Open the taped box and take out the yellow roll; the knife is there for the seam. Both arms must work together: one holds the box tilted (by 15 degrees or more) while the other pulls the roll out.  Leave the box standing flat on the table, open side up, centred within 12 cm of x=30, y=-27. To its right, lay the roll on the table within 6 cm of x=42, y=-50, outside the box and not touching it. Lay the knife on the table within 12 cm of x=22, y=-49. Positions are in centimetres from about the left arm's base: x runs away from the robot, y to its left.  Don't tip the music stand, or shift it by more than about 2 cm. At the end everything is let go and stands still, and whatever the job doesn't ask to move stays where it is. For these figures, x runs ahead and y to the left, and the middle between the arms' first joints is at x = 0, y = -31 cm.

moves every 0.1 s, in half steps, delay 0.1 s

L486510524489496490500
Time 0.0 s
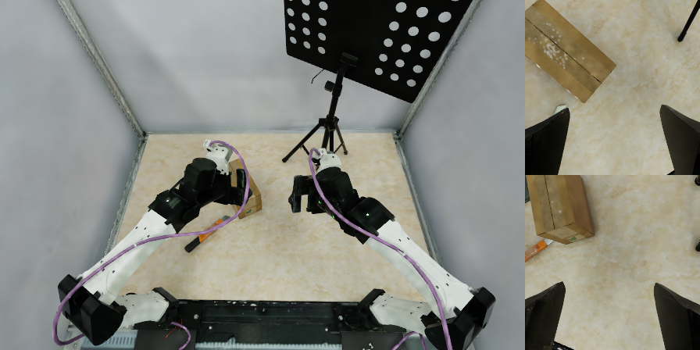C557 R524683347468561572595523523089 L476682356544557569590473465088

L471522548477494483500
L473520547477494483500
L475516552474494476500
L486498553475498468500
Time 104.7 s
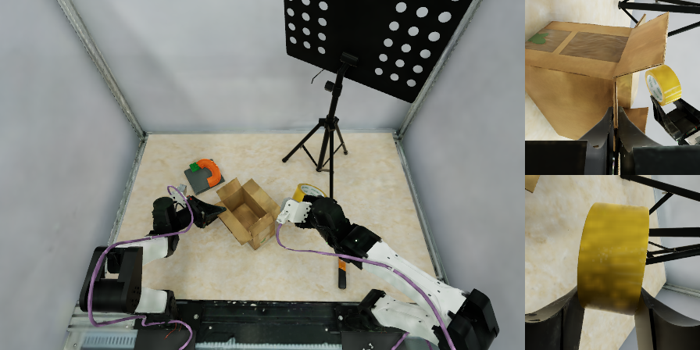C557 R536700351471555578526426562046 L460715356572530563523405520002

R495540557526470483490 L496496509
R497542558525472485490 L497496507
R505552560525474485490 L497498505502500501519
R502550561526474488490 L498498504502500501519
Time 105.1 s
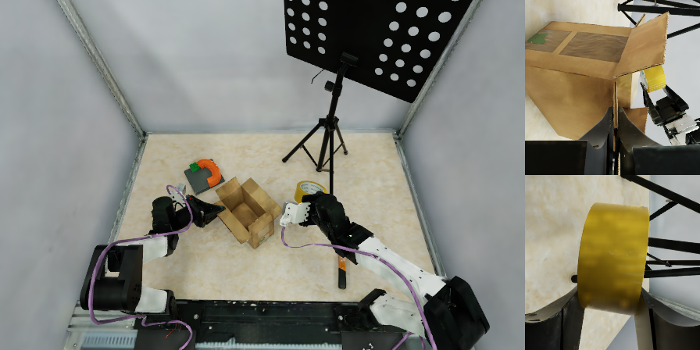C557 R538709359470554579510420559046 L460715357571530563522405520003

R502548565527472489490 L502498501502502501517
R495526548525476494490 L503498499
R496524547525476494490 L503498499502502501516
R497522549528476493490 L504498497500502500515
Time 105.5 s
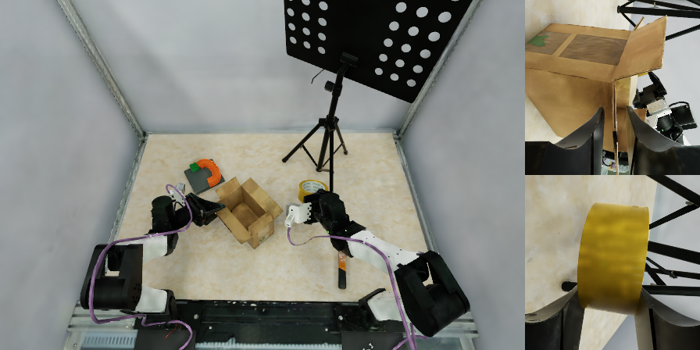C557 R542720367470554579498417556046 L459715358571530564522404520022

R501540558527474490490 L504500497500502500511
R505536540521478492490 L504500497
R500528529522478495490 L490494484500502500505
R492514525526478497490 L475490473500502500505
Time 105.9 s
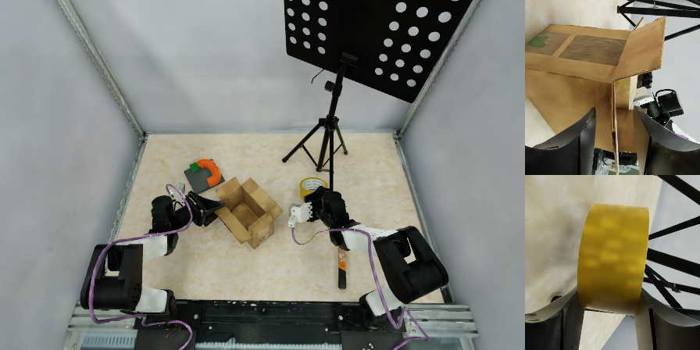C557 R545729375469552579488415551046 L459715358571530564522404519035

R486514520525478499490 L458480458
R489520508520482496490 L450476443
R492504498517486501490 L448480427494506499500
R490488498516488503490 L449486416487508498500
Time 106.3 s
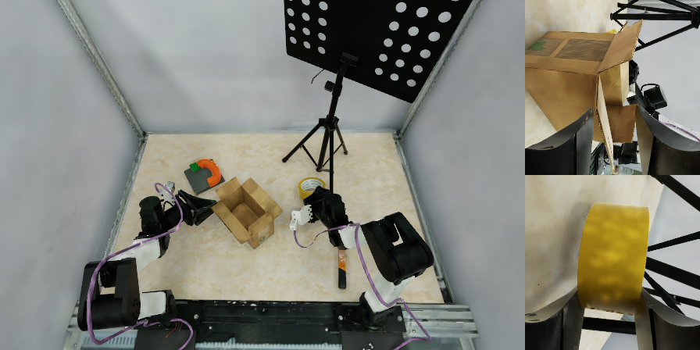C557 R545734378466550580481413546046 L451708356569526568523404514039

R493482497513490506490 L466502422482510496500
R494488493508492506516 L489514439481510493500
R495494491506492505516 L509520458484512492500
R494494488506492507516 L511518472486510493500
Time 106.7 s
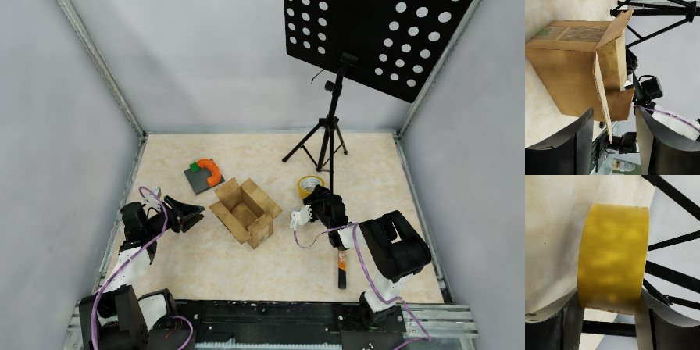C557 R544733379465546581480411541053 L445705348569528567524404515039

R496498489502494505500 L509514480489506495500
R498502490 L508512484491504496500
R498500495 L507510486494504495500
L506508487495504496500
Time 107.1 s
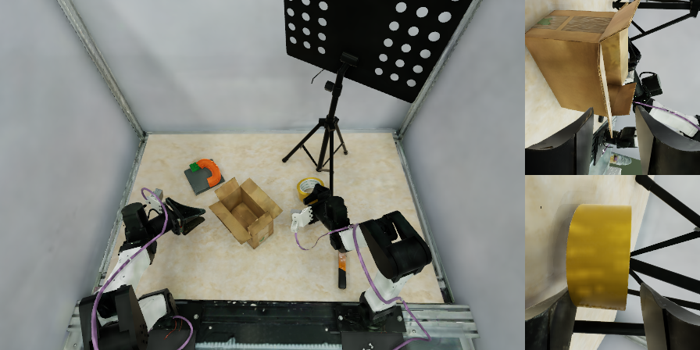C557 R543732378461544581480410539061 L445706347570529565523404517039

R508498484 L503508488495502497500
R516496470 L502508492
R521494459 L501508494
R521486459 L500506496
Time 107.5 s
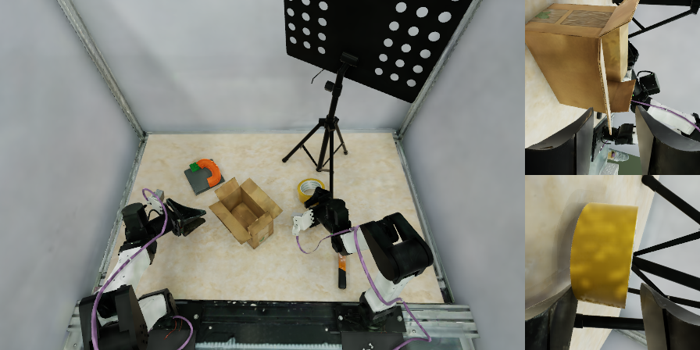C557 R545734375461545580480411541062 L446706346572529563522404519039

R518466467 L499504497
R516456470
R511462481
R509480480495500497500
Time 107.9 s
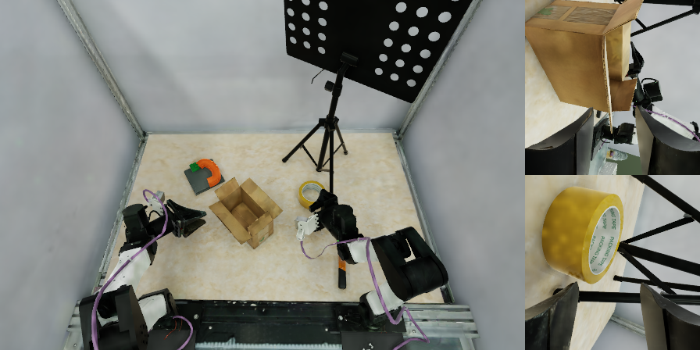C557 R547726370460539583482408535062 L446707345572530563522405520039

R509504480487500494500
R510512478484500492500
R509506482486500493500
R507506486486502493500
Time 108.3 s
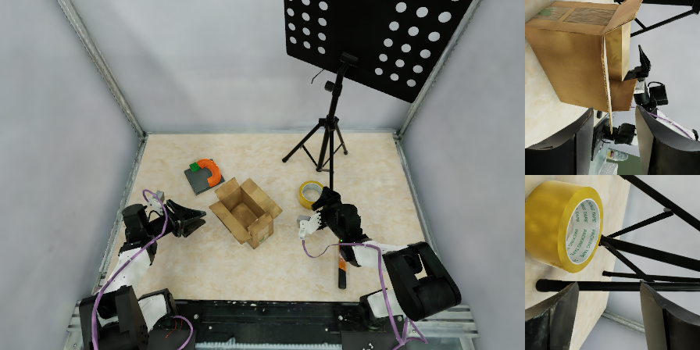C557 R548721369460538584483407533062 L446707345572530563522405520039

R506508487486502496500
R504504491487502494500
R507498494489502495500
R504496495491502496500
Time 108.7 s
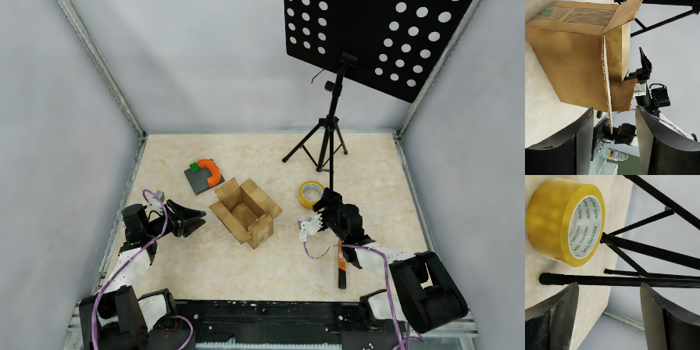C557 R548720367460540582482408536062 L446707345572530563522405520039

R504496500493502497500
R503498504495502497500
R502500505495502497500
R501498507
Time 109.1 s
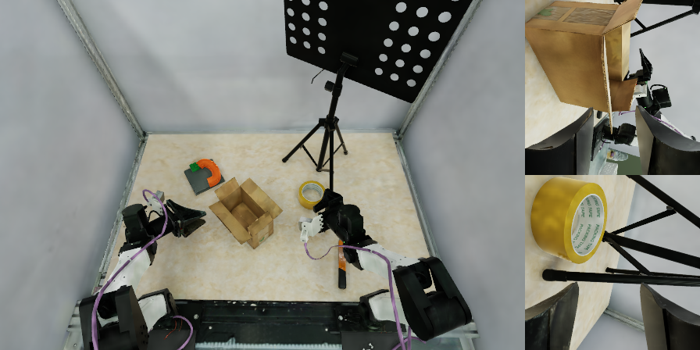C557 R549720366460541582481409537062 L446707345572530563522405520039

R499498506
R501498507
R499498506
hold
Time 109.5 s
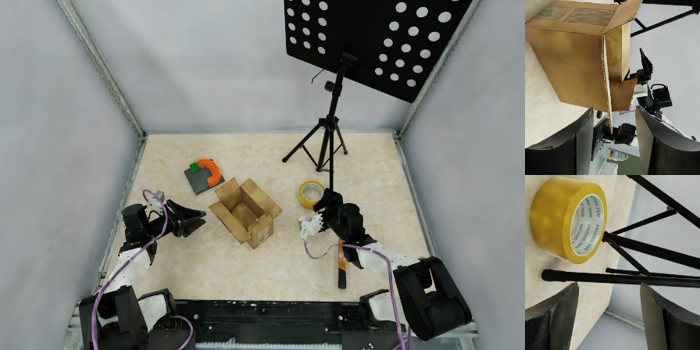C557 R549719367460542582481409538062 L446707345572530563522405520039

hold
R504502500
hold
hold
